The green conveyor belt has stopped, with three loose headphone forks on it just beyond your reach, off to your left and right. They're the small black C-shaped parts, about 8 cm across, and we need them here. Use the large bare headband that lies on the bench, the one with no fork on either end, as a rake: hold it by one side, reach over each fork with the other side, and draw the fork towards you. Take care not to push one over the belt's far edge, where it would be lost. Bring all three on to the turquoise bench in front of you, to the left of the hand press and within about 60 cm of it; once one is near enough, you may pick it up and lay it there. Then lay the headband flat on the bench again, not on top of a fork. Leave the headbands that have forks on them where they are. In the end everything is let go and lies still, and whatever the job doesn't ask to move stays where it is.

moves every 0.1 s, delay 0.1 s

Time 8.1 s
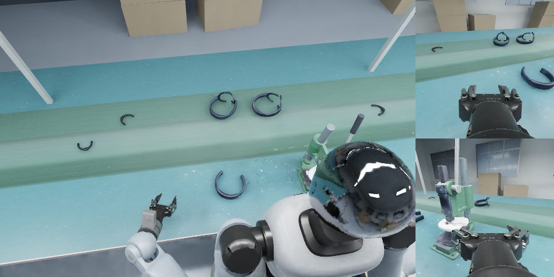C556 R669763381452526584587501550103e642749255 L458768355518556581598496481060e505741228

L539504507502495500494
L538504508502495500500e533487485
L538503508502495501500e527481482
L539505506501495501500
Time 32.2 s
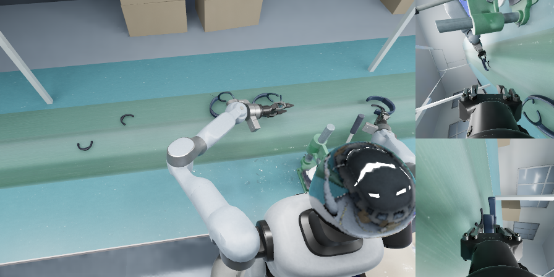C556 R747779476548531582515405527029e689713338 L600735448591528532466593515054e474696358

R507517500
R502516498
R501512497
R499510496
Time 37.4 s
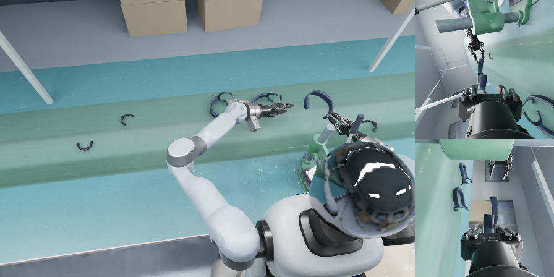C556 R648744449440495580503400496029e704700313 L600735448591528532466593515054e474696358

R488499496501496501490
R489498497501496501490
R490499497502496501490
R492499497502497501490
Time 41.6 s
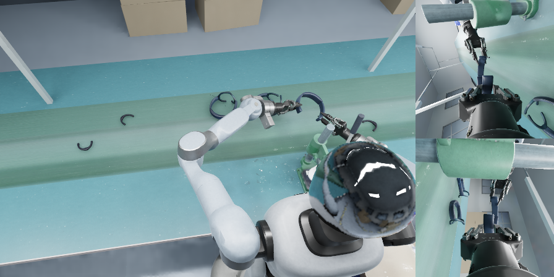C556 R638743446431491572505400492029e703704315 L612736452587535535458590514030e483694363

L500500500500500500471
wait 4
R500500500501499500526
R500500500501499500526
R500500500500500500523
R501500500500500500508
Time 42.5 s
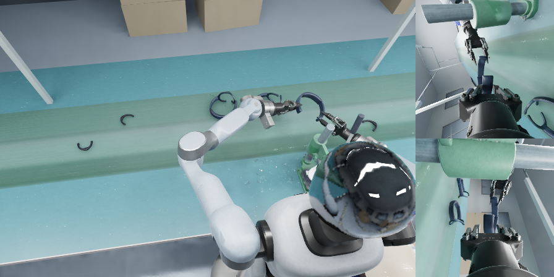C556 R637743446431491572505400492050e702704315 L612736452587535535458590514030e483694363

hold
hold
hold
hold
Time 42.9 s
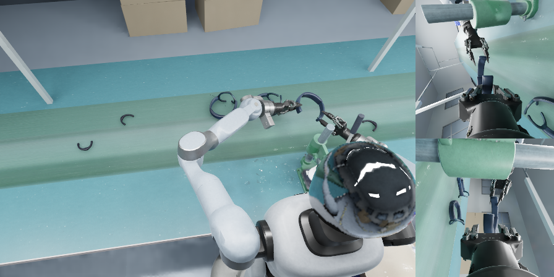C556 R638743446431491572505400492054e703704314 L612736452587535535458590514030e483693363

R506501493
R513502487
R521504483 L494491505
R524504482 L488482509
R523504487 L483473515
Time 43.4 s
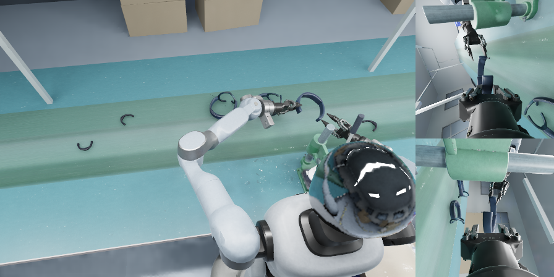C556 R645743440431490571506401491054e704700312 L610734453587536534458590513030e483692363

R518505493 L483473515
R514503496 L486477512
R512502496 L488482510
R507502498 L490485508
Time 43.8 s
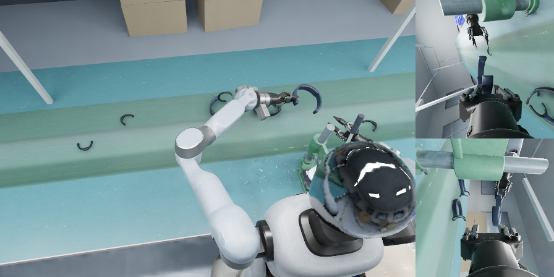C556 R650743437431490571505401491054e705697311 L605725457587535535458590514030e481688363

R503502499 L491487507
L493489506
L494491505
L495492504
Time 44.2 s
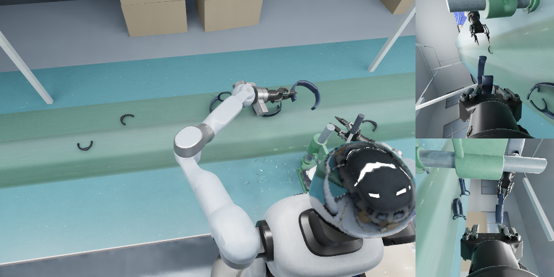C556 R651744437431490571505401491054e705696311 L603722459587535535458590514029e481686363

L495493504e499490501
L496492504e499489501
L495494504
L495495504
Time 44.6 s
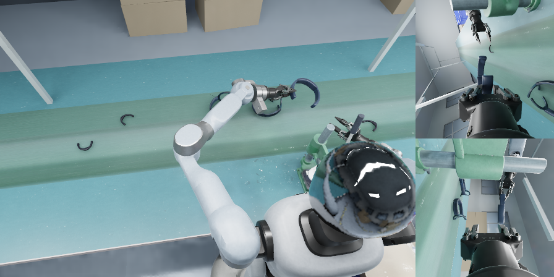C556 R651744437431490571505400492054e705696311 L602719460587535535458590514029e481683363

L496497502
L498498502
hold
hold
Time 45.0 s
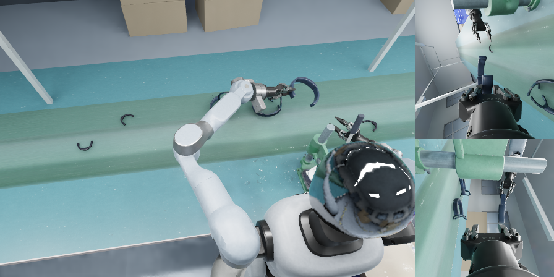C556 R651744437431490571505400492054e705696311 L601718461587535535458590514029e480683363

hold
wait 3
L495500504500498499490e498503499
L481501518499492495490e492512495
L458503537498483490490e484524489
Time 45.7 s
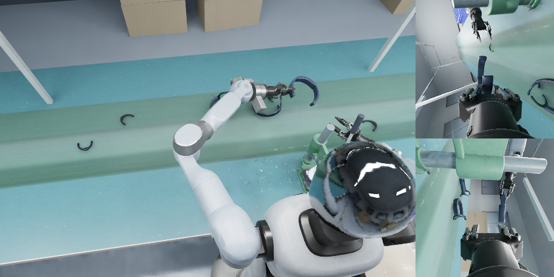C556 R651744437431490571505400492054e705696311 L600718462586534537459590513029e479684362

L429510552497474486490e477536481
L399518560496467484490e472543473
L369532558494461484490e469547465
L338546549494456485490e468547457
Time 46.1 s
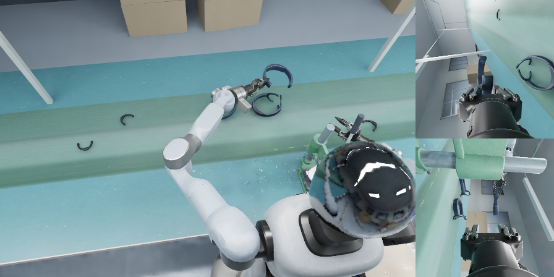C556 R651744437431490571505400492054e705696311 L567722484570521568476597495029e471697355

L396533524496473492490e480528472
L382541510495472494490e481526468
L338548498495460492490e477531456
L364549493494469496490e479521463
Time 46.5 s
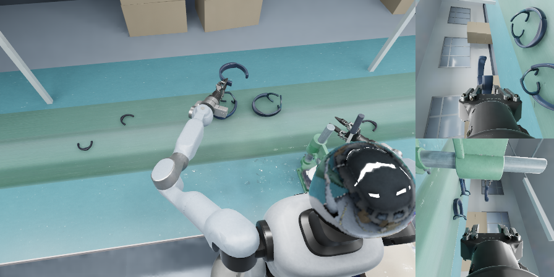C556 R651744437431490571505400492054e705696311 L514737496533518593496598482029e462711342

L368549474494471498490e482517463
L347543456495464498490e482518456
L371542459494472501490e483511463
L387533450494475502490e486507467
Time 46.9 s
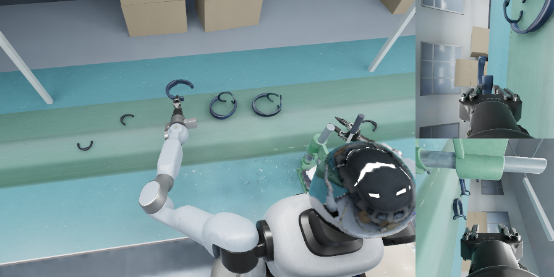C556 R651744437431490571505400492054e705696311 L452758485487527595509596474029e453719324

L385526437496472502490e487507464
L404524446495479502490e488503470
L425514452496483503490e491501477
L439507455498484502490e494501480
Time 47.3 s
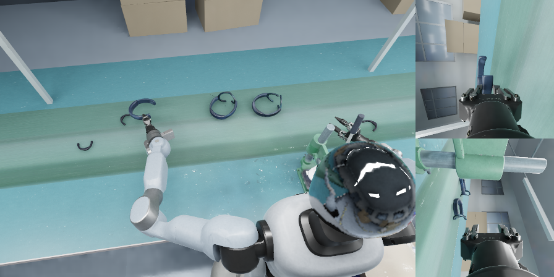C556 R651744437431490571505400492054e705696311 L412768464455532584516595472029e447720312

L442509456497486503490e493499481
L475501482499495502490e497499492
L499499499
hold
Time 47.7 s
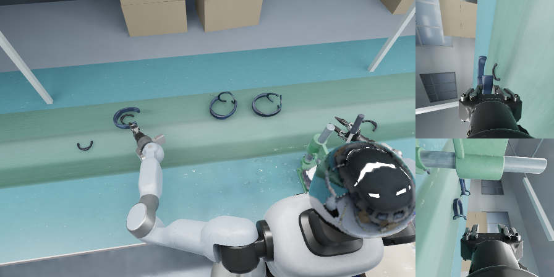C556 R651744437431490571505400492054e705696311 L397770453445533577517594471029e446720308

hold
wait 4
L495505505
L491510511499500501490
L486515516
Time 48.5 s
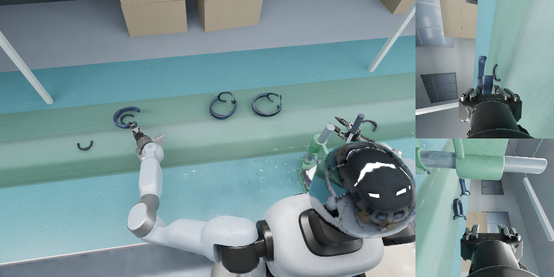C556 R651744437431490571505400492054e705696311 L396771455445533577516594471029e447721309

L483518518498500501490
L482520516
L482520515498499502490
L486520509
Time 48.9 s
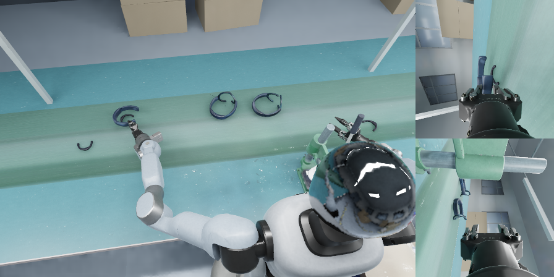C556 R651744437431490571505400492054e705696311 L391778462446533577515594470029e453723320

L490520503
L493517498
L497515498
L500510498
